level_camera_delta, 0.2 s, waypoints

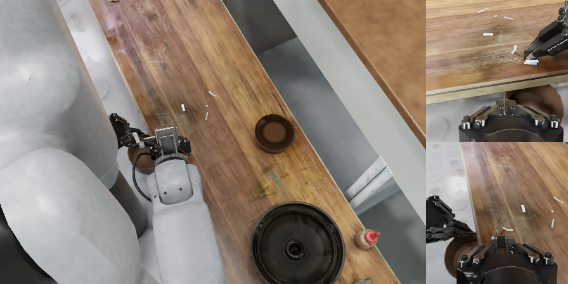R -110 982 413, -14 75 64, 97 -1 22, 15. L -179 1042 438, 61 77 20, 30 1 -95, 5. Camera 995, 0 93 38, 100 0 0

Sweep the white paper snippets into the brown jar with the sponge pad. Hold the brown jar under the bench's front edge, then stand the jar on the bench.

R474499494500494501494 L500500500500500500495
